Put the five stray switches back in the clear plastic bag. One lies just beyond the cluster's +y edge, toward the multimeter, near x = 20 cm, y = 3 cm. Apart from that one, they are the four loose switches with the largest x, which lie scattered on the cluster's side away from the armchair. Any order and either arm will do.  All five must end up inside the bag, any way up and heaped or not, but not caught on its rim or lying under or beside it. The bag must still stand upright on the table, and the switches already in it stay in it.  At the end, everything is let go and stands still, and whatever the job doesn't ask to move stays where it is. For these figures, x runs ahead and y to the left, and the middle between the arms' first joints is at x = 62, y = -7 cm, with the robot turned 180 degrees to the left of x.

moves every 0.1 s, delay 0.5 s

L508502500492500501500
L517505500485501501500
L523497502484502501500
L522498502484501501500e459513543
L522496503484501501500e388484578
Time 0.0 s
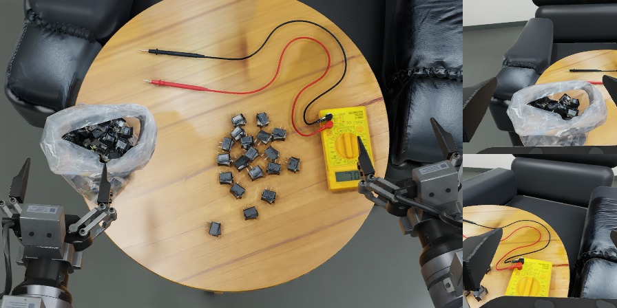C576 R555737321476527593597501525099e594714163 L450738312507526596600502493098e439717150

L522499501483503503500
L521505498480503505500e396455619
L519508496477503506500e428458621
L516508496476502507500e458463615
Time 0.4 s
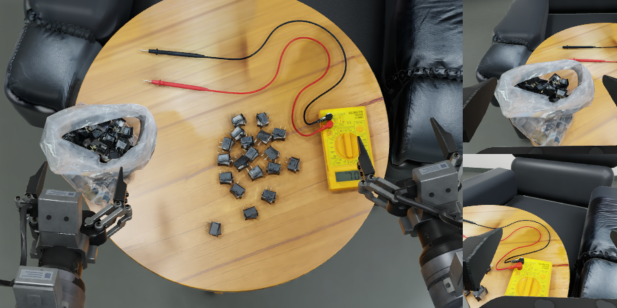C576 R555737321476527593597501525099e594714163 L456742311507547588600501492098e434721159

L514507499477502507500e481471604
L514504502480502506500e497478586
L511500505485501505500e507487563
L510500505490501503500
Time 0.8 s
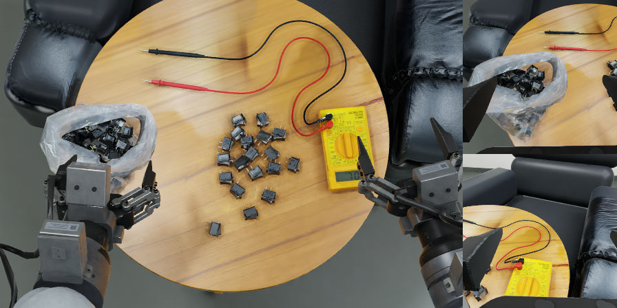C576 R555737321476527593597501525099e594714163 L466741312510563577599497490098e402714190

L505501504495500501500
L505502502495500501500e498483523
L506502500494500501500e494472530
L503500504495500502500
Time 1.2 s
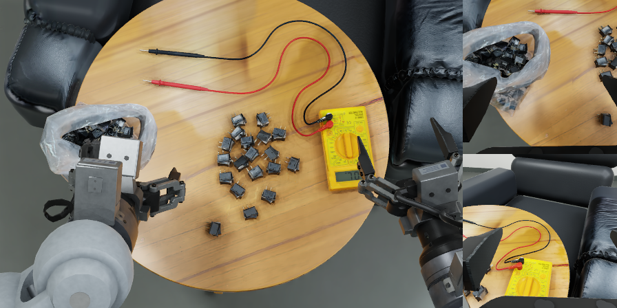C576 R555737321476527593597501525099e594714163 L474744311507585552599499488098e393704226

L504502502494500502500
L506502502494500501500e500474526
L504500503495500501500
L501500502
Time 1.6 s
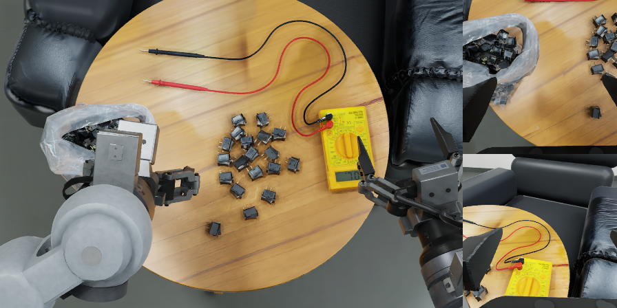C576 R555737321476527593597501525099e594714163 L477745311507589545599499487098e395701237

Le500495504
Le498495502
hold
hold
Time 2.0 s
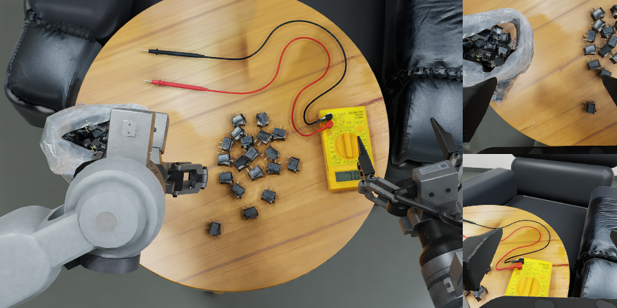C576 R555737321476527593597501525099e594714163 L479746311505593536599499487098e394691247

hold
L513506496500502500460
L527513492499503500460
L525513491498503500460e512496519
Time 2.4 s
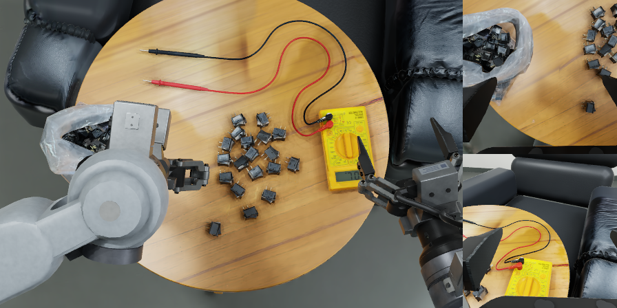C576 R555737321476527593597501525099e594714163 L479746311505593536599500487098e395690249

L523513493498503501465e511490521
L526512494499504501477
L533516490498504500488
L521512493e513493518
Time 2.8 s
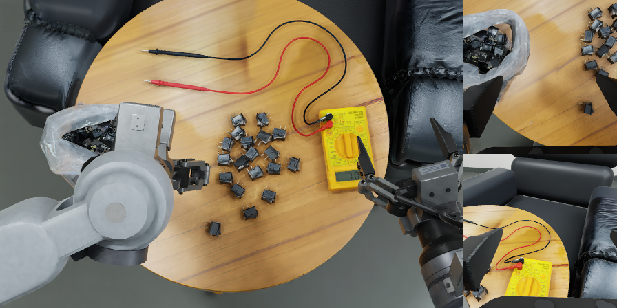C576 R555737321476527593597501525099e594714163 L483747311506593536599500485079e396690251

L520513493499503501500e514488521
L524513495499504502500
L529515491498504501500
L520512495e517492517
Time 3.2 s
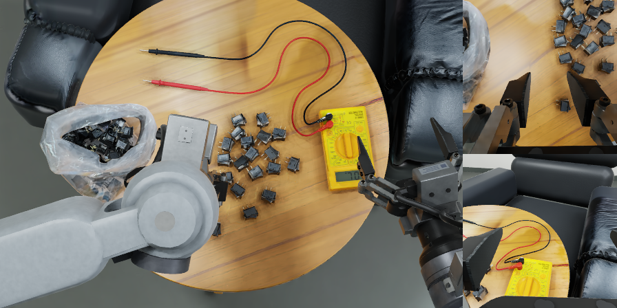C576 R555737321476527593597501525099e594714163 L496753307507594533598499480036e404690260

L515512496499502500500e512485517
L512510499
L510509498500502501500
L509508498e511485514
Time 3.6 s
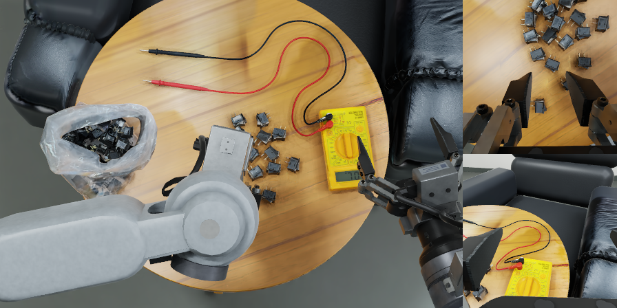C576 R555737321476527593597501525099e594714163 L504758305508595531597500476035e410689266

L508507498e509479516
L505504501500501501500
L505505499
L506505499
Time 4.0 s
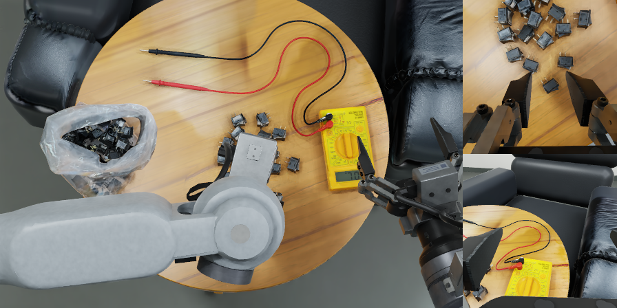C576 R555737321476527593597501525099e594714163 L511762303509595530596500474035e415686272

L506505499499501500500e508483511
L504504498e508478512
L500500503
hold
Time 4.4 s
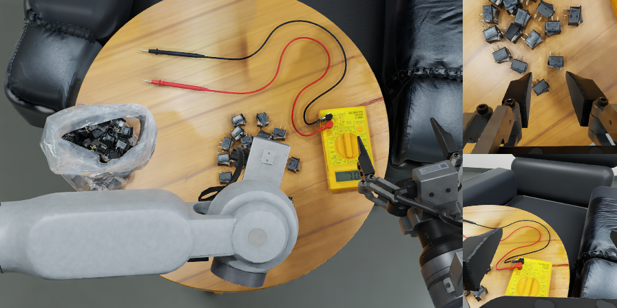C576 R555737321476527593597501525099e594714163 L514764303508595529596500473035e419681276

hold
hold
hold
L501508502500502500500
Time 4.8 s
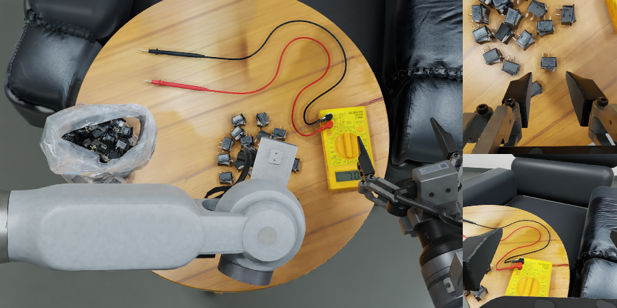C576 R555737321476527593597501525099e594714163 L516766302509596528596500472035e421678279

L502515504
L501517504500502501500
L502513502e505497503
L501510502e504495504
L500508503
L500508503
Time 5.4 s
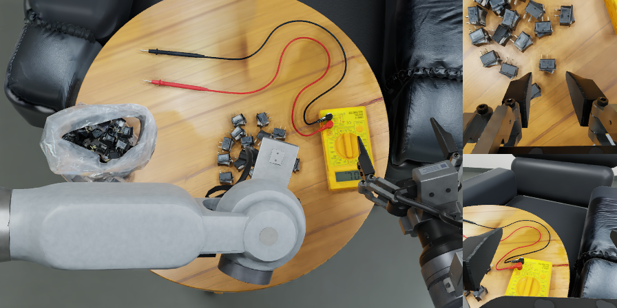C576 R555737321476527593597501525099e594714163 L516768303509595528596499470035e422678279

L501508502
L500508501
L500508502
L500505501
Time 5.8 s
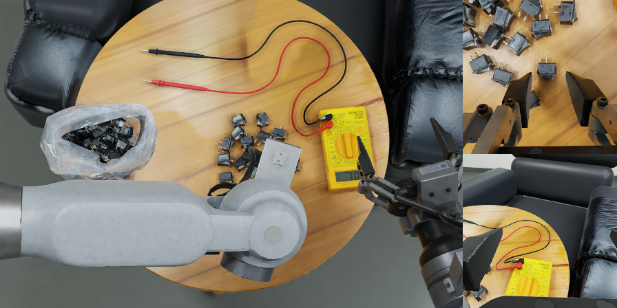C576 R555737321476527593597501525099e594714163 L517773304509596528595500469035e424678280

L500502500
hold
hold
hold
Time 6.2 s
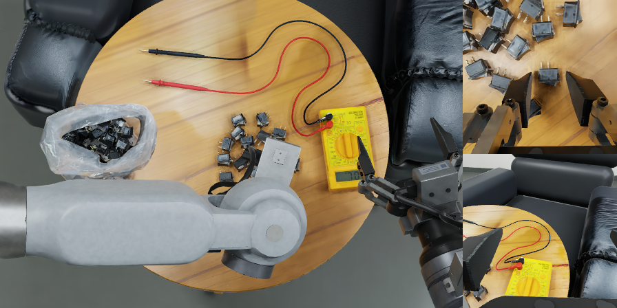C576 R555737321476527593597501525099e594714163 L517775305509596528595500469035e424679280

L500501499500501500465
L500500500500501500465
L500500500500501500477
L500500500500500500482
L500500500500500500482
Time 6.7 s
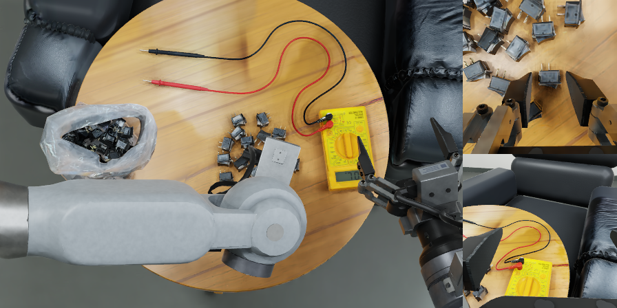C576 R555737321476527593597501525099e594714163 L517776305509596528595500469035e425679280

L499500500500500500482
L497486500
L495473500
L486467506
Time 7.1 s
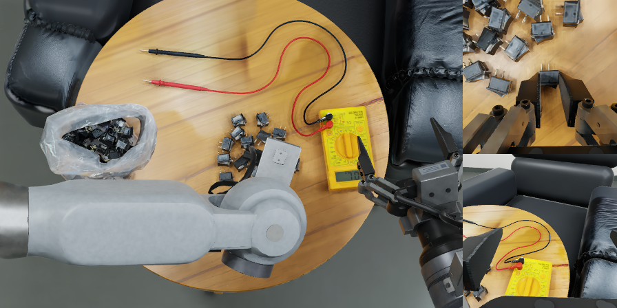C576 R555737321476527593597501525099e594714163 L518776305509596528595500468019e424679280

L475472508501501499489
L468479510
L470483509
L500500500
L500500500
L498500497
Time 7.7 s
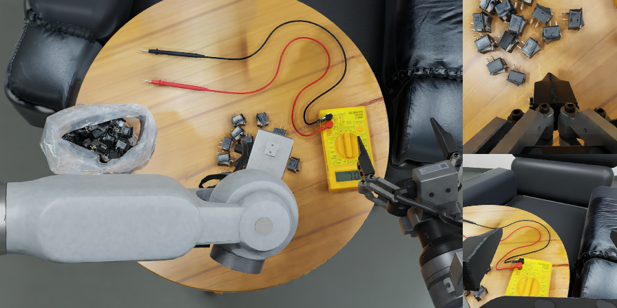C576 R555737321476527593597501525099e594714163 L511766306509596528595500468000e419673279

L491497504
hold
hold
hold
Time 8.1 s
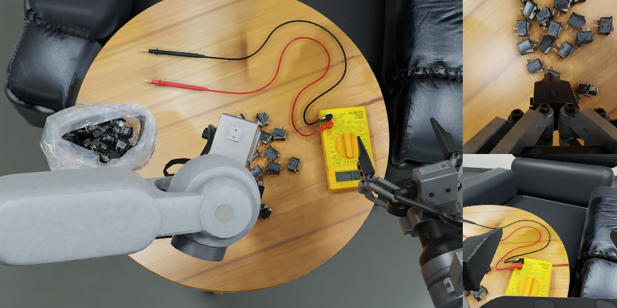C576 R555737321476527593597501525099e594714163 L506763308510595528595500468000e411669276

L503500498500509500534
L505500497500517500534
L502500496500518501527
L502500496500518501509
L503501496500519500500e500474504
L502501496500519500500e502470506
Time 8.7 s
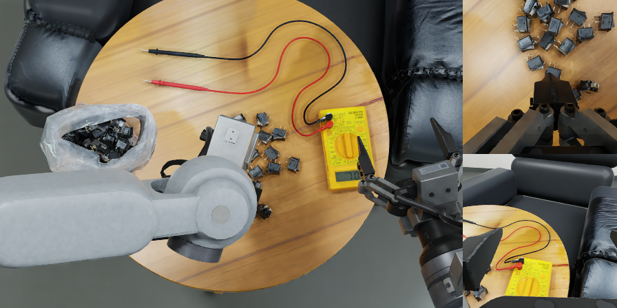C576 R555737321476527593597501525099e594714163 L505763308511595528594500465003e410669275

L501500498500519501500
L502502497500519501500
L502502498500518500500e506478505
L502502496500518500500e509472507
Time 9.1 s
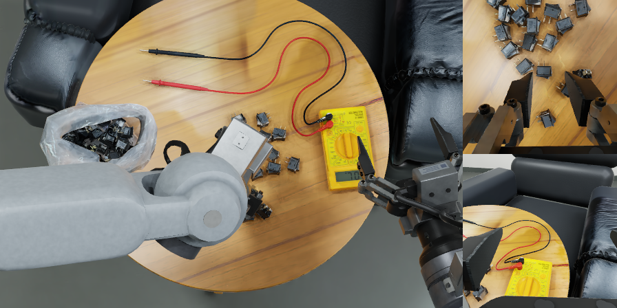C576 R555737321476527593597501525099e594714163 L508763305519595523579499439034e409664275

L501501499501519501500
L502502497500519501500
L502502498500518501500e515474508
L502502499500518500500e520469509
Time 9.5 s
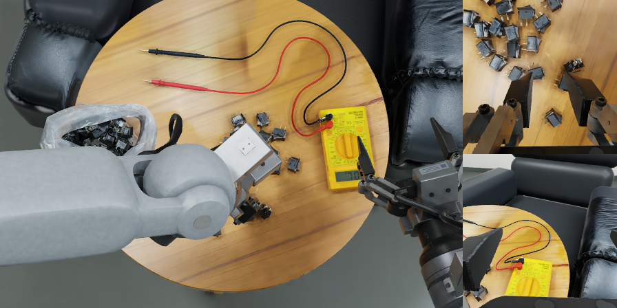C576 R555737321476527593597501525099e594714163 L509764303524595517561499421034e410657276

L502501500501519501500
L501502500501518501500
L503502498500519500500
L502503499500519500500e525477507
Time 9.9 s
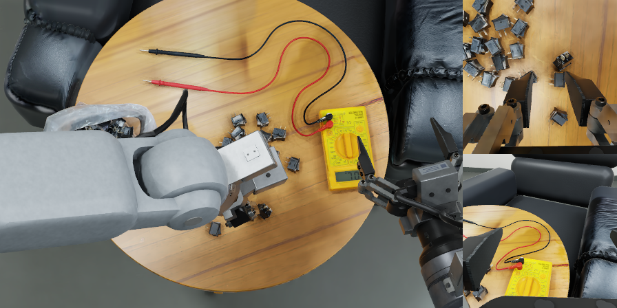C576 R555737321476527593597501525099e594714163 L510764301528595510536499407034e413648278

L502504500501518500500e526479507
L501504501501519501500
L500505500500519501500
L502504502501519500500
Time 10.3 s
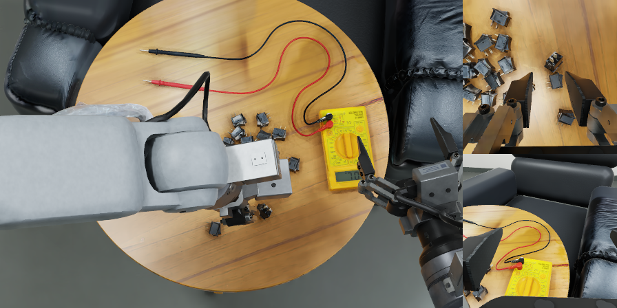C576 R555737321476527593597501525099e594714163 L512765299530596502509499400034e421638282

L500503503501510500500e500507502
L500501503e494508500
hold
hold
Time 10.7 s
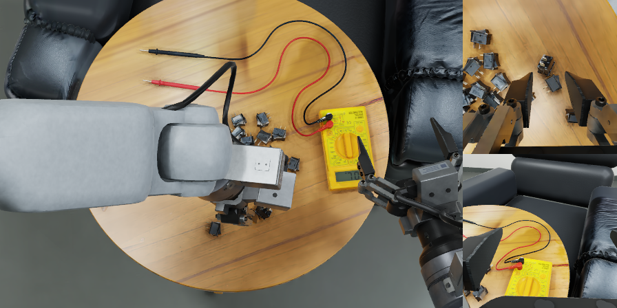C576 R555737321476527593597501525099e594714163 L513766297529596492477499403034e429633284

hold
hold
L502507499
L504513498
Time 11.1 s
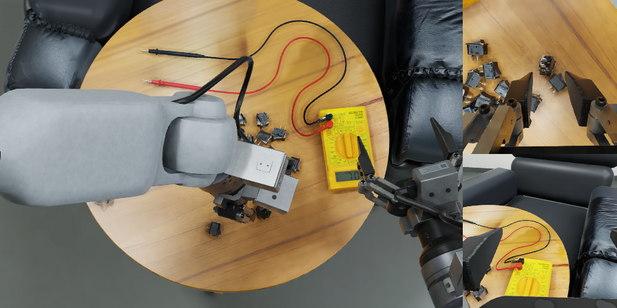C576 R555737321476527593597501525099e594714163 L513767298528596491468500405034e431634285

L504515498
L501509500e494517501
L501507501e491517500
L503506500
L503507499
L502507500
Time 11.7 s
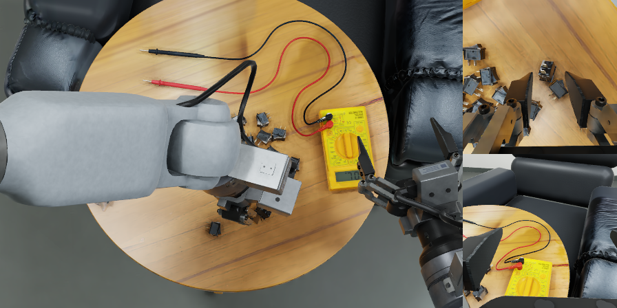C576 R555737321476527593597501525099e594714163 L514770297528596490468500405034e431636286

L503507500
L502508500e497514500
L501505500e495513499
hold
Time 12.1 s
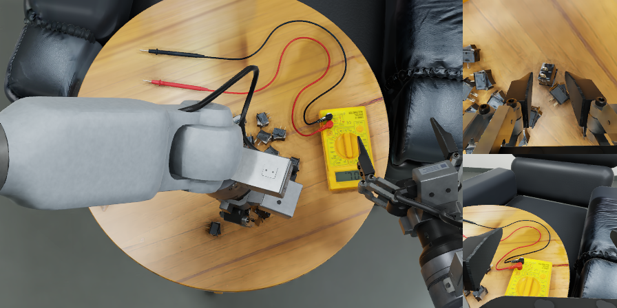C576 R555737321476527593597501525099e594714163 L515773297528596490468500405034e430641286

hold
hold
hold
L499500501500500500467
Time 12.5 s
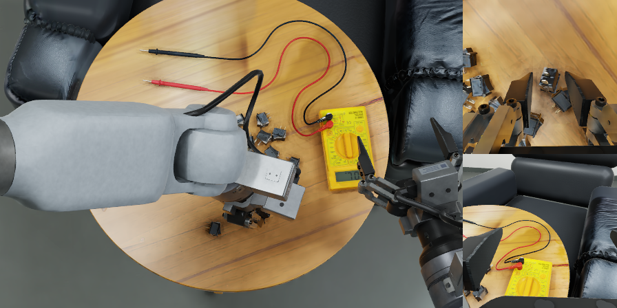C576 R555737321476527593597501525099e594714163 L516776297528596491468500405034e430644287

L500500500500500500467
L500500500500500500478
L500500500500500500488
L500500500500500500488
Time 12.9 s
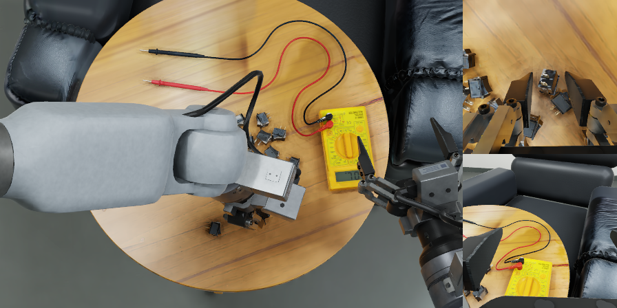C576 R555737321476527593597501525099e594714163 L516776297528596491468500405034e429646286

L500500500500500500488
L497485501
L493470503
L479465511
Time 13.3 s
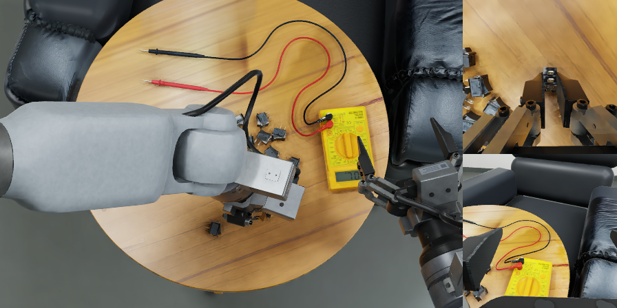C576 R555737321476527593597501525099e594714163 L516776297528596491468500405014e429645286

L466470514
L462480516e471485483
L467487514e475492485
L469489513
L477492511
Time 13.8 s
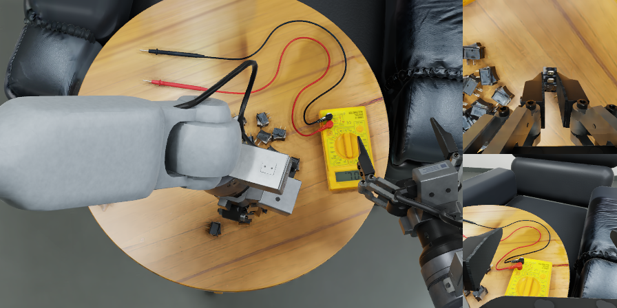C576 R555737321476527593597501525099e594714163 L513769298528596491468500405014e426641284

L476494512
L472494512
L465493517
L476495512
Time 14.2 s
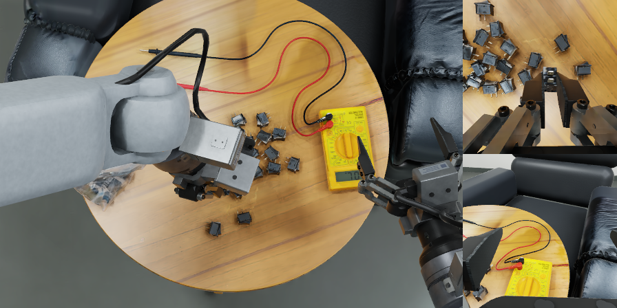C576 R555737321476527593597501525099e594714163 L499761304528596490468500405014e416634278

L476496511e486503491
L471496512e484505489
L466496516
L477498512
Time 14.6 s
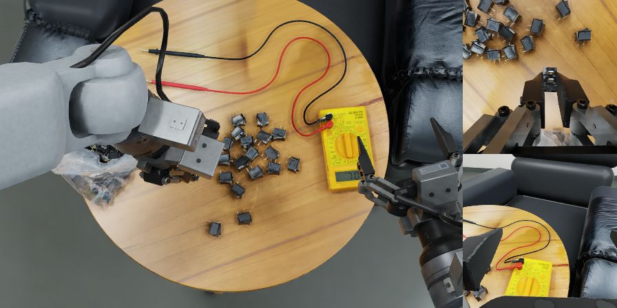C576 R555737321476527593597501525099e594714163 L488758308528596490468500405014e410632273

L475499512
L471499513
L468499515
L475499513
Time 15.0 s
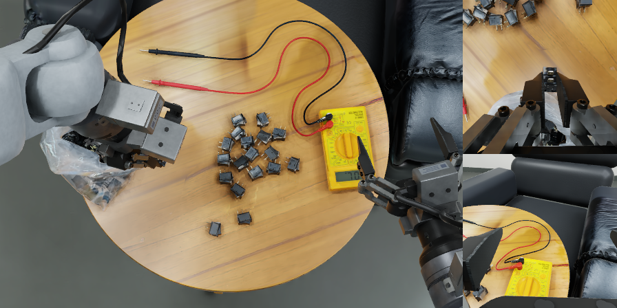C576 R555737321476527593597501525099e594714163 L477756313528596490468500405014e404632269

L480501510e493507496
L483503508e494508496
L487504505
L490503505
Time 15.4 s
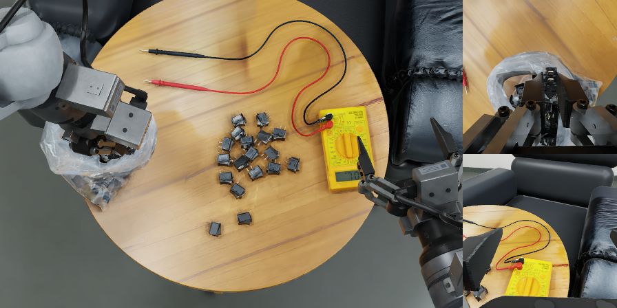C576 R555737321476527593597501525099e594714163 L465756318528596490468500405014e401633266

L491502504
L492503503
L492503502
L492503502
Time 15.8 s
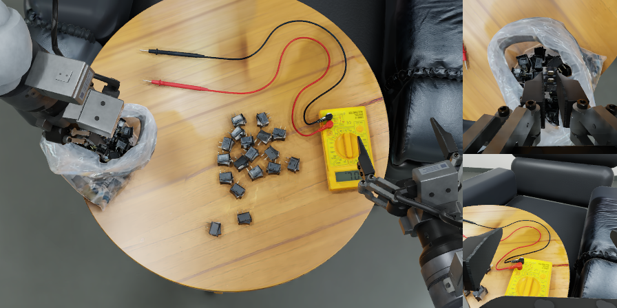C576 R555737321476527593597501525099e594714163 L459756321528596491468500405014e399634264

L492503502
L495502501
L497501500
hold
